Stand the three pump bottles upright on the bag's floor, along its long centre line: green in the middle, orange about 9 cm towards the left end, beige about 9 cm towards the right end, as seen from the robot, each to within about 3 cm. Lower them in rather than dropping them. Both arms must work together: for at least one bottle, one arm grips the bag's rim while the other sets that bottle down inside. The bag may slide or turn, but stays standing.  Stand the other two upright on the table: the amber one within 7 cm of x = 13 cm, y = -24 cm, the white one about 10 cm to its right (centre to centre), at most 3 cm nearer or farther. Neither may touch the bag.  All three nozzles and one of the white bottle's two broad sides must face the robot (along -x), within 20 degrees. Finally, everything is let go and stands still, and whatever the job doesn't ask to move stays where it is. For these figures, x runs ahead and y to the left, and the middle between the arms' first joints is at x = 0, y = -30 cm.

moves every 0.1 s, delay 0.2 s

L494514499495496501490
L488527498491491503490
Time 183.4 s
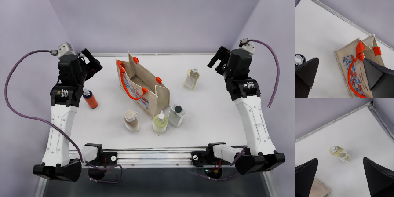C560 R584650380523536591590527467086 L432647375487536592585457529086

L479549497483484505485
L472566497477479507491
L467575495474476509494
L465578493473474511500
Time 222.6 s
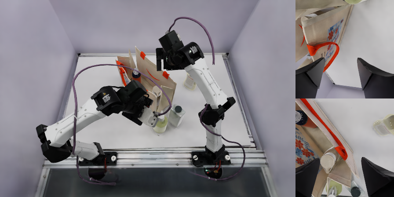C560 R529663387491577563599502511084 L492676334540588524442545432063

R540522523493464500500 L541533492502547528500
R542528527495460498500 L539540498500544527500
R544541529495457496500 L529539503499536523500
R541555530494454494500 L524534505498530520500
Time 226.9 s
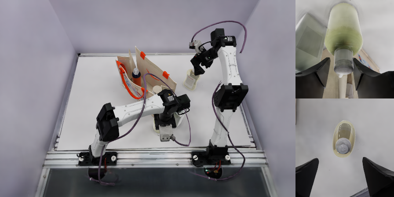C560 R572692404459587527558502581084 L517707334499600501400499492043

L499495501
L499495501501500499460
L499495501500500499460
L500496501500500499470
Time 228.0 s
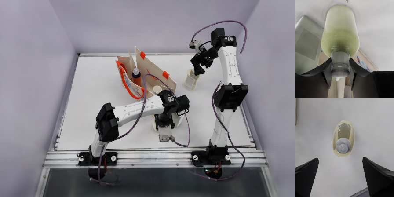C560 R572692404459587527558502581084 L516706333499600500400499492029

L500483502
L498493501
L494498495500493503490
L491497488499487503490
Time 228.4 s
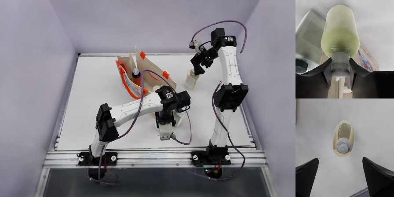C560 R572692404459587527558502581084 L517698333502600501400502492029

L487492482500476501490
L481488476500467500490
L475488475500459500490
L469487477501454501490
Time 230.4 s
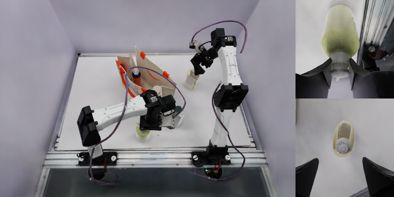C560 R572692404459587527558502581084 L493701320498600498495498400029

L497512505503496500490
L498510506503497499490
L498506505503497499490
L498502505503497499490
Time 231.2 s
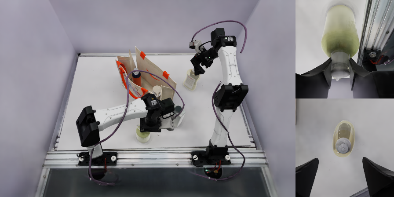C560 R572692404460587527558502581084 L493707320499600498496498400029

L495499504502497501490
L496499503
L497500501
hold
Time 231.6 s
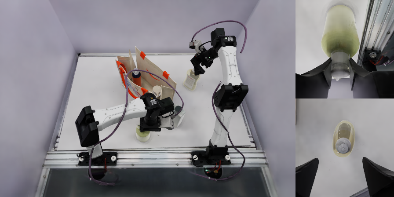C560 R572692404459587527558502581084 L492706321499600500498500400029

hold
hold
hold
hold
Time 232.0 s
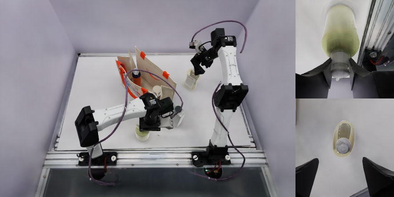C560 R572692404460587527558502581084 L491706321498600501499501400029

L500500500500501500528
L500500500500501500529
L500500500500501500527
L501502499
L502504499
L502505499
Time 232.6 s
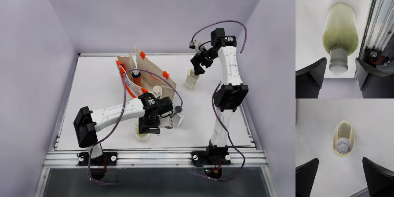C560 R572692404460587527558502581084 L491705321500600502499502400056

L502505499
L502503499498502495500
L502501500498504489500
L502498500497506480508
L504491501496508470508
L508486501497510463506
L513485501497512459500
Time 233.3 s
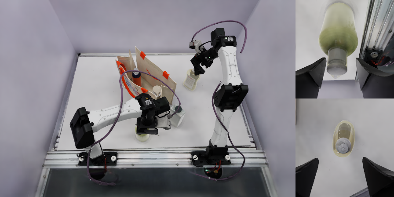C560 R572692404460587527558502581084 L487706321507600498497498400063

L517487500497514460500
L519488500496515461500
L520488500497514464500
L520487500498514466500
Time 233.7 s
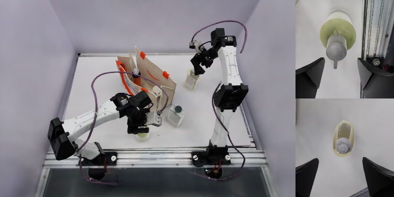C560 R572692404460587527558502581084 L485703321539592493490497401064

L520487499499512470500
L519486499499511474500
L517488498500509480500
L515490499500507485500
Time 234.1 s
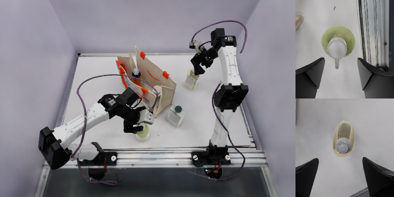C560 R572692404460587527558502581084 L487702321558580487482497402064

L513492499501506489500
L511492499501504491500
L510493500501503492500
L509494500501502493500
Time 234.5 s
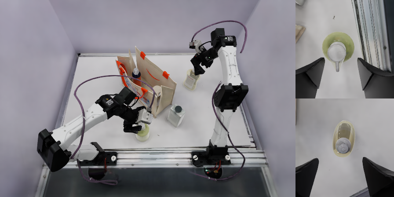C560 R572692404460587527558502581084 L488701321563576484478498402064

L508494500501502494500
L505496501500501496500
L503498501
hold
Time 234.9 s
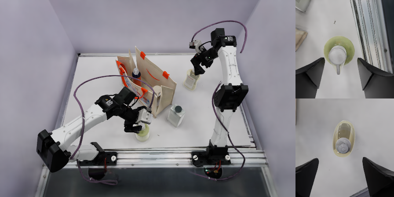C560 R572692404460587527558502581084 L490700321567573483476500403064

hold
hold
hold
hold
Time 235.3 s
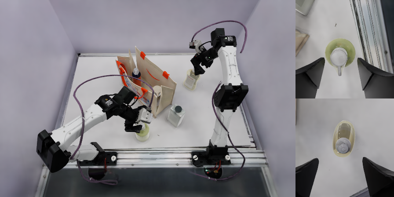C560 R572692404460587527558502581084 L491699321568571483476500403064

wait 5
R500504501500502500500 L502506501499499497500
R500509502500504500500 L506510502498499493500
R500517503500507500500 L509514502498499492500
R499524506500510500500 L514511502499499491500
R498529511500511499500 L515502502501500492500
R497532516502511499500 L512497502501500493500
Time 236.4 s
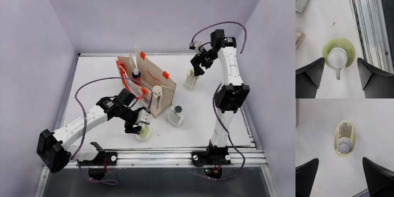C560 R572694403460588527561503579084 L491705321569570482477497403064

R495535518502509499500 L509493502501500495479
R494537517502507499500 L507494500501500496479
R494532517503505499500 L505495498500500497484
R494529517503503499500 L505495498
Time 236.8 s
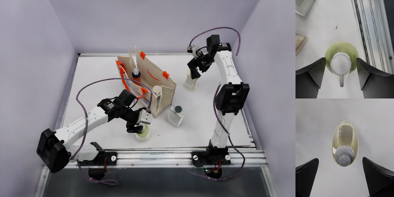C560 R570704405463588529567504574084 L493706322572567483478499403044

R496522513502502500500 L504496500
R499516510 L503496500
R501515506500502499480 L502497499501501499460
R501516503498502499480 L500498498500501500460
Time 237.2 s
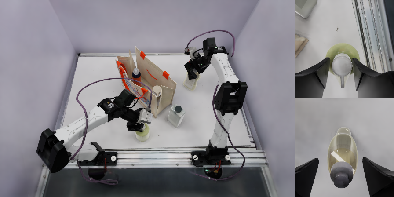C560 R568707408463587533568501573084 L494705322573566484479499402044

R501516501498501499485 L500500498500500500469
R501516500 L499500499500500500472
R501515500 L499500499500500500472
R501511500 L499500500500500501472
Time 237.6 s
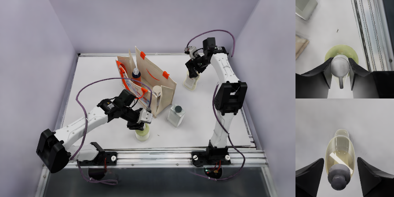C560 R568708409464587534569501573064 L494705322574566483478500402029

R500507502
R500506501 L500492500
R500506500 L500484500
R500506499498500500460 L500474500
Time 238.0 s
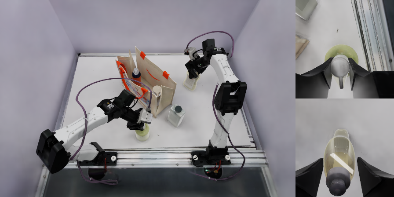C560 R568709409464587534569500572064 L494705322574566483478500402029

R500505499498500500460 L500465501
R500494499498500500460 L503467505502500498490
R500485499499500500460 L506473507503500496490
R500476499499500500460 L506482507503500496490
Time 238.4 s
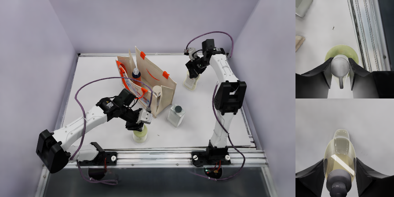C560 R568710409464587533569501572051 L492700320571568481478496403029

R501468498500500500460 L506486506502500497490
R500469497 L506486507503500496490
R500470498 L507485508504500496490
R499473500504500501490 L508486508504500495490
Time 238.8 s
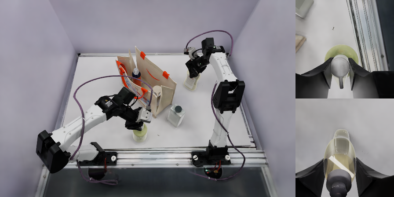C560 R569709409465589529569504572051 L492699320570568481478495403029

R499475501505500501490 L507489507503500496490
R498475503506500501490 L505494505502500497490
R498475505506500502490 L503497503
R498476505506500502490 L503498502
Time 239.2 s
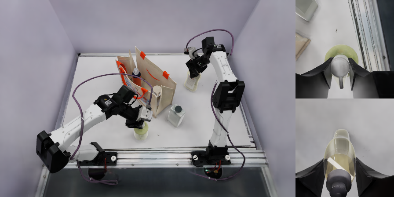C560 R569708408466590527569505572051 L493696321572567483478499402029

R498479504506500502490 L503498501
R499487501504499501490 L503498501
R499492498 L502499500
R499492498
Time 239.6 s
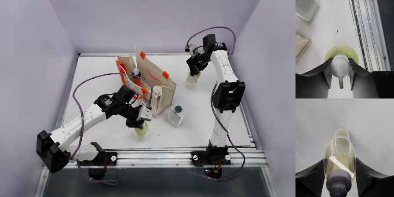C560 R569705410465589531570502572051 L494696322573567483478500402029

R499492498
R499493498
R499496499
hold
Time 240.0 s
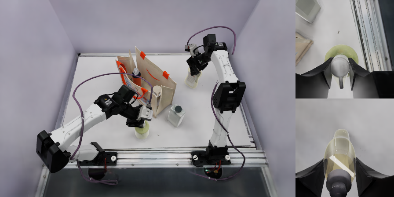C560 R569702409465588532570501572051 L494696322573566484478500402029

R499504501
R500506501
R500505501
R500505501
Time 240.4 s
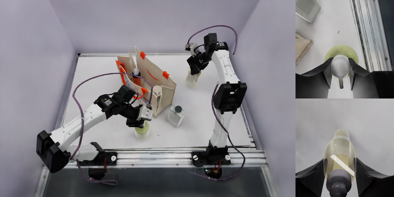C560 R568701409465588533569501572051 L494696322573566484478500402029

R500504502
R500503502
R500503502
R500503502
R500503501
R499493489499502500490 L495487503499494501490
R499483477498503500490 L492473507499488501490
R498467456497506500490 L486450513500479502490
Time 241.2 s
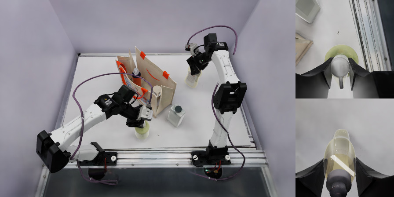C560 R568702409464588533569501572051 L494696322573566483478500402029

R497446440499508499490 L480430519501472502490
R496430428501510498490 L475422524502466503490
R497426422502511497490 L470425524501463504490
R498434420501512497490 L469437522499463506490
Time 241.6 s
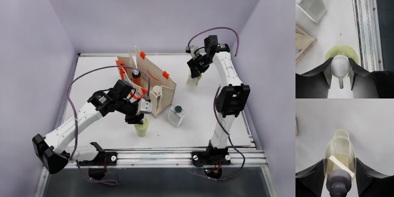C560 R567693397465588532571503570051 L493677325577563496495500400029

R500448420498513496490 L468446521497463507490
R499457421496513495490 L470454523497464508490
R496460422496513495490 L473459527497464507490
R490461423498511497490 L474462528499465506490
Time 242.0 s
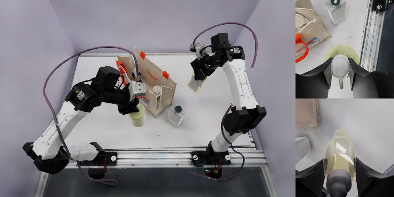C560 R563671375467585541575498566051 L487655329576562518523500403029

R485459425501511498490 L475463528501466505490
R479460431504509502490 L476464529503468504490
R475464437504509505490 L478465531505468503490
R472476447501508506490 L481466536507468501490
